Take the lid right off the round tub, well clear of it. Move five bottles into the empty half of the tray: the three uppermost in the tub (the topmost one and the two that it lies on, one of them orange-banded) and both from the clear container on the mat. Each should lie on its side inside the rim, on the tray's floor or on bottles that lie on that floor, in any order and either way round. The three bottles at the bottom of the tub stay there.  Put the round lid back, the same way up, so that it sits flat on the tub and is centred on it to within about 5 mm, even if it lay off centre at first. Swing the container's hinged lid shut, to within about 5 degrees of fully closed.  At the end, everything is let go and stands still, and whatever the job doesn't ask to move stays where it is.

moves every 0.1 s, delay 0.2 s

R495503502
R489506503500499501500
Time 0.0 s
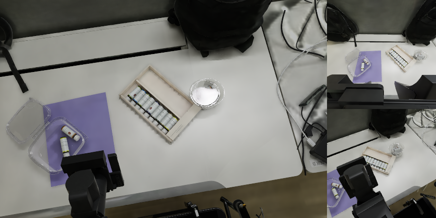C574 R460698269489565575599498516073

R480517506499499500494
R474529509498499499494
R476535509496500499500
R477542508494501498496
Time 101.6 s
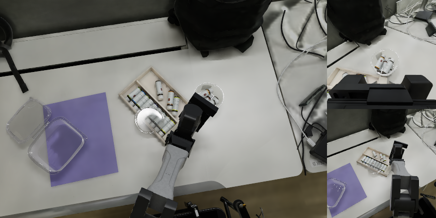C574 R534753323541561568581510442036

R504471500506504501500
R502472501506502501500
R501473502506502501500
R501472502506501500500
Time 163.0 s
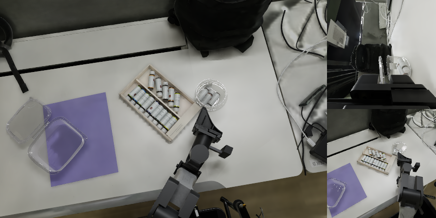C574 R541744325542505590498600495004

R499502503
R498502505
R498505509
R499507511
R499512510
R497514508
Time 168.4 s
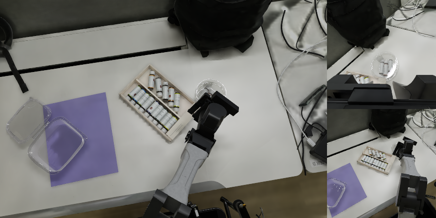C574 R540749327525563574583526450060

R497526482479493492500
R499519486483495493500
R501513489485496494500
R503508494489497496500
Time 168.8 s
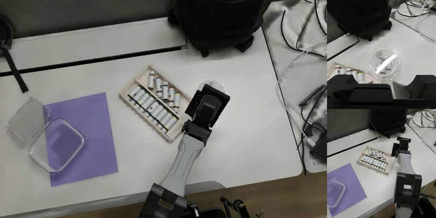C574 R539756325526573563589507455060

R500506496492497498500
R497507493493498500500
R497507492494499501500
R496507492495500501500
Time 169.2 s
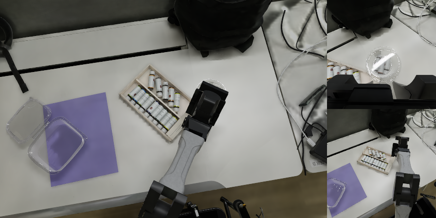C574 R541756326529574560590501457060

R496506493496500501500
R496505494497500501500
R496505494497499501500
R496505494497499501500
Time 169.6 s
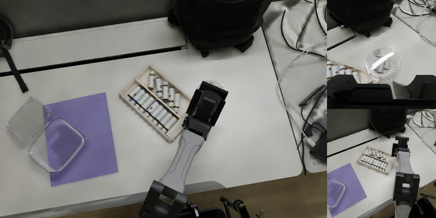C574 R541756326529575559590500456060

R496504495497500501500
R497503496
R498502497
hold
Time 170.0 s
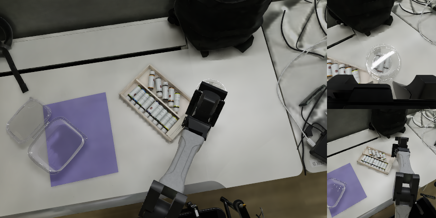C574 R540757324528577557590499457060

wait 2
R501501500
R502501501
R502503503
R503504506
R505506509
R506505511
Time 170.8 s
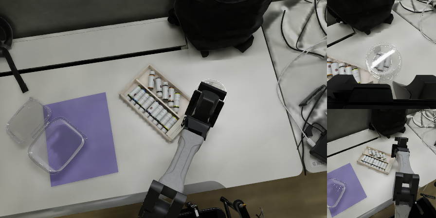C574 R540758324528578557590499457060

R506503511
R506501511
R505499510
R505499509
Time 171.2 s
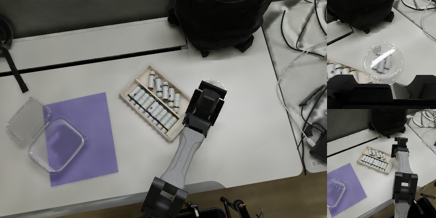C574 R541761327528578556590499457060

R504500509
R504500508
R504500507
R502500504
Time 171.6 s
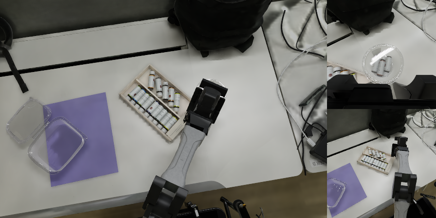C574 R543762329528578557590499457060

R502498503
R502498503
R502498503
R502498503
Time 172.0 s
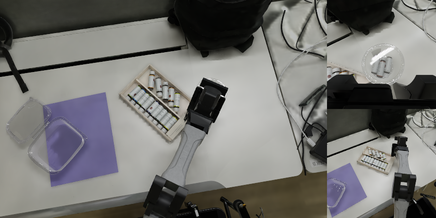C574 R543762329528578556590499457060

R502498503
R502498503
R501498503
R501498502
R501498501
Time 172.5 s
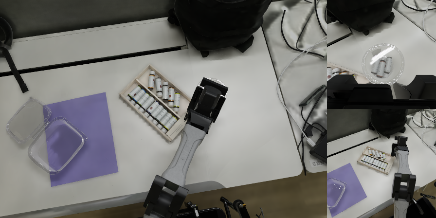C574 R543762330528578556590499457060

R501498501
R501498501
hold
hold
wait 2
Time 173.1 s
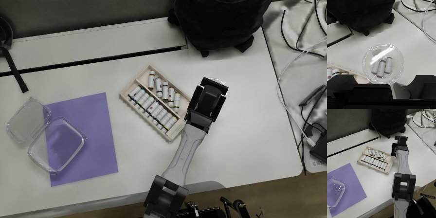C574 R543762330528577557590499457060

R500496500
R499492499
R499480498502499500500
R498468497503500499500
R495451492504499498500
R492434489505499497500
R485421487507497495500
R478418487508495494500
R462427489508491491505
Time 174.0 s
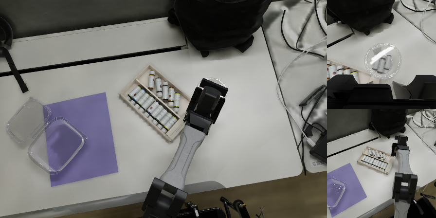C574 R541753326528577557590499457060

R450438493508487488505
R439447496508484485507
R435449498508483483505
R445452498509485483507
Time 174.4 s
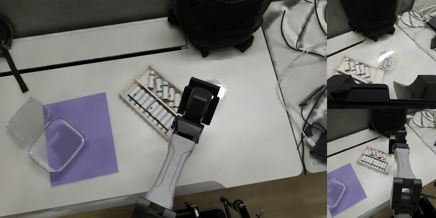C574 R527735322527572563594494466065

R457452499509487484500
R466456497509490485500
R481465496507494489500
R478473493507493489500
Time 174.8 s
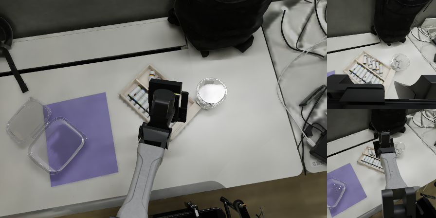C574 R508725322524565572597483483071

R472478492506492488500
R461480491506490487500
R467479495506491490500
R467479496508491490500
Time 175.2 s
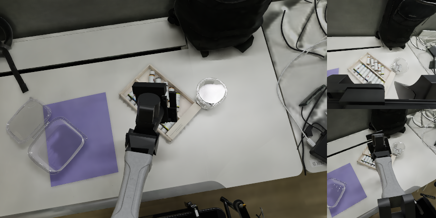C574 R500722320524561575596474490071

R469480495509491489500
R466484492508491487500
R472484494507492490500
R467483495508491490500
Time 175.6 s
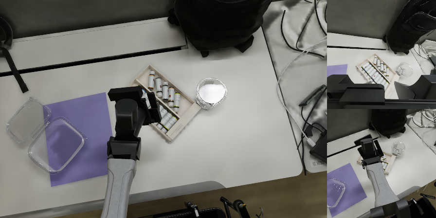C574 R488721319521556580594466499071

R467483494509491489500
R464484492509490488500
R471484494508492490500
R469484495508492490500
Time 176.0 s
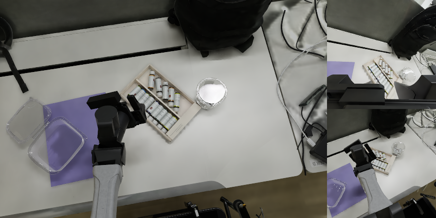C574 R476722318517552584590458508071

R469484494509492489500
R464485492509491488500
R471485492508492491500
R469484493508491491500
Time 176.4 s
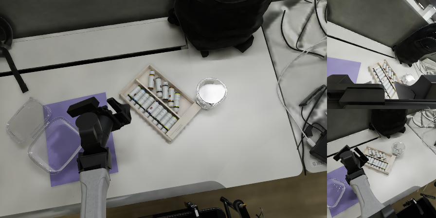C574 R464723317512547587584449516071

R469484493509491490500
R465485492509491489500
R471487492507493491500
R469488492507492491500
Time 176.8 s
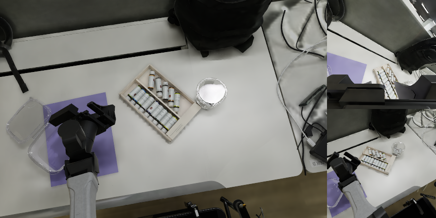C574 R452722316506542590577441522071

R470491493507492490500
R466495492507491488500
R473499492505492490500
R469504492504491489500
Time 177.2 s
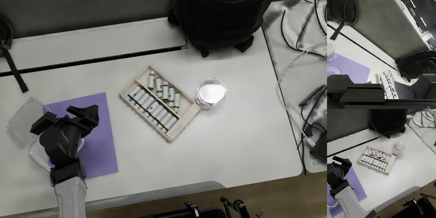C574 R440719315500536593570433526071

R469507492503491488500
R464508492504491487500
R471507492503493489500
R469503493504492490500
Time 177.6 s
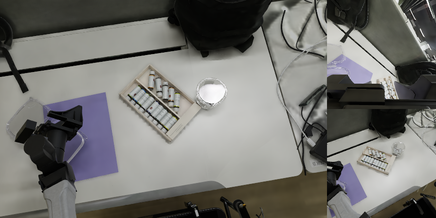C574 R428720313493533594560426530071

R468499495505491490500
R462496496506490489500
R469495497506492491500
R465493497506491491500
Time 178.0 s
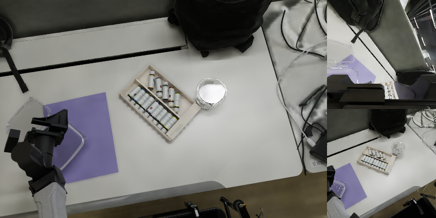C574 R417723311487533594549420535071

R465493497507491490500
R460493498507490489500
R468494497506492491500
R467498495506491491500
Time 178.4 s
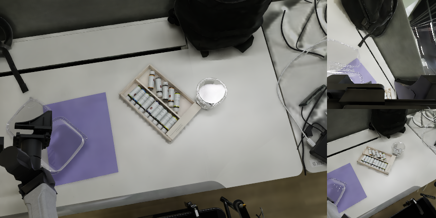C574 R405723310480530593538415536071

R466500496506491491500
R460502497506490490500
R469501496505492492500
R469506495505492492500
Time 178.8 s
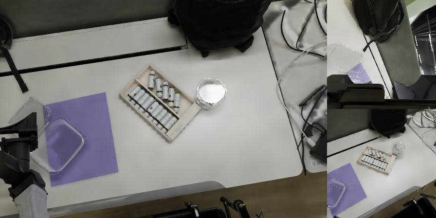C574 R394725309473529592526410536071

R469509496506492491500
R463514497506490491500
R470512496505492492500
R469513494505491492500
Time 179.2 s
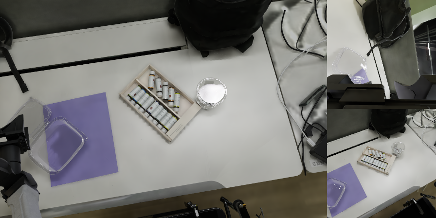C574 R383729308468528590516407534071

R467512496505491493500
R462514497506490493500
R468512496505491494500
R467515494504490493500
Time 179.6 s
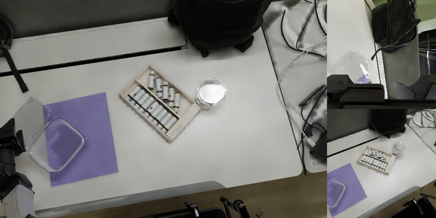C574 R374736307464528589506406533071

R466516494504489493500
R461518495505488492500
R469514495504490494500
R471519493504491493500
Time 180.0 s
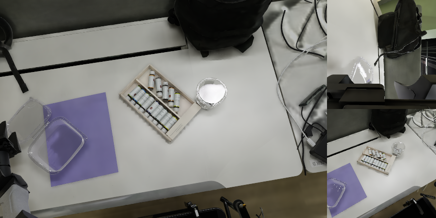C574 R364742306458529586496405530071

R473519494504491494500
R474518496504492495500
R481514496503493496500
R486513495502495497500
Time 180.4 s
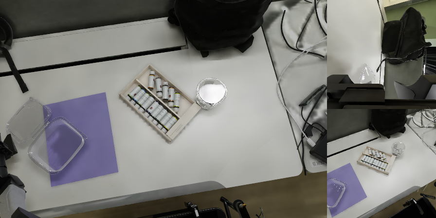C574 R356750305454530583488404527071

R489510496502496499500
R490509498502497500500
R491509497502497500500
R493506497502497500500
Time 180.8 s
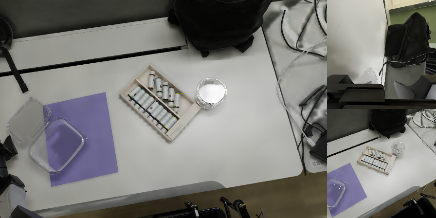C574 R354755305452530582485405526071

R494505496501497500500
R494504497501497500500
R494505497502497501500
R494505497502497501500
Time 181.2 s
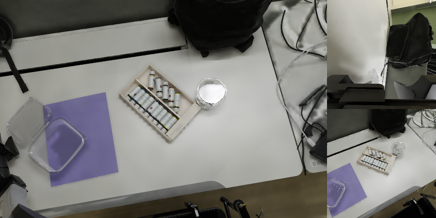C574 R354757305452531582484405526071

R495505496
R495505496
R495504496
R495504496
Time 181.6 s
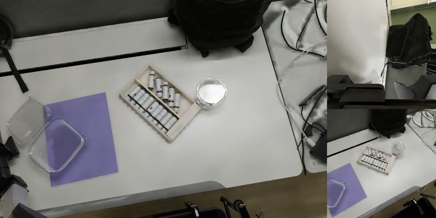C574 R353758305452529583485404524071

R496504496
R496504496
R496504496
R496504496
R497504496
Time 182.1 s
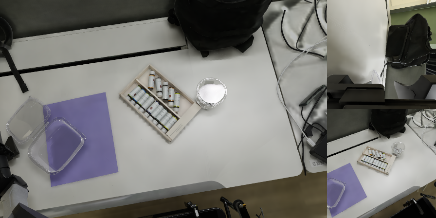C574 R353758305451528583485404524071

R498504497
R499504498
R501503499
R502501501
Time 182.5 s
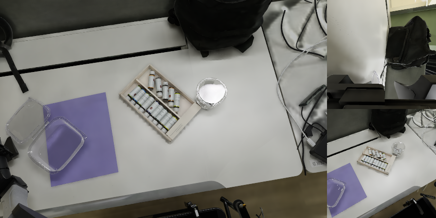C574 R352759304450528582484404524071

R503499501
R503499501
R502499501
R502499501
R502499501
R502499501
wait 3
R500498500
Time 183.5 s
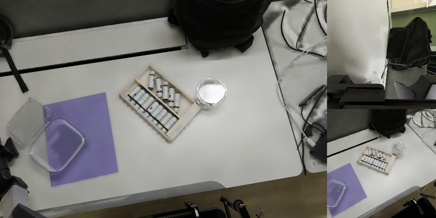C574 R352760304449529581484404524071

R500498500
R500497500
R502498503
R503498505
R506499509
R509500512
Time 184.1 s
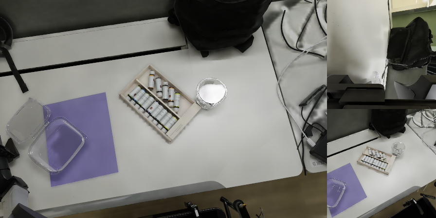C574 R352760304449529581483404524071

R513500518
R516499521
R514494519504501503500
R510490516507501506500
R505483509511501512500
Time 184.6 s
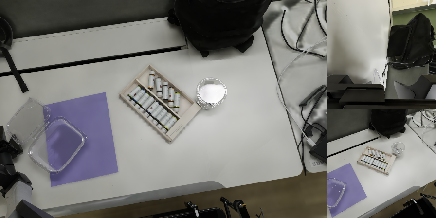C574 R357761309451530582484405525071

R501479504515501516500
R500479500517502519500
R500480498518502521500
R502480496518504522500
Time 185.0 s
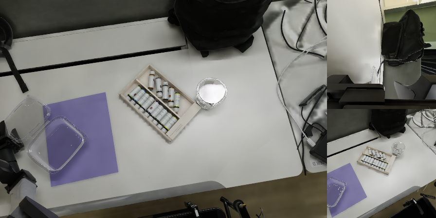C574 R357754312449514585497401514071

R505476497517506524500
R504471497515508526494
R503466496513510529494
R504465496510511531493
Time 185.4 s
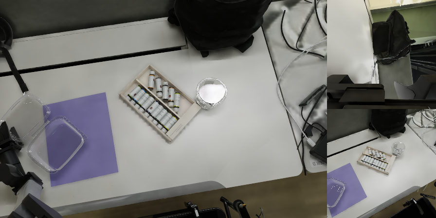C574 R359753312451494587513401500070

R506469495507512531500
R508475495506513531495
R510480495505513530500
R511484495505513528495
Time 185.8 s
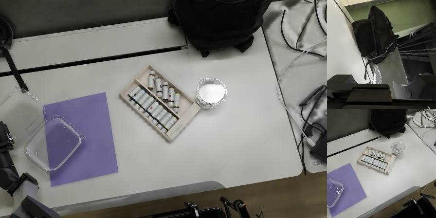C574 R358742311465474590539409489062

R512486495504513525500
R512487495504511524500
R511488494503510523500
R512489493502509524495
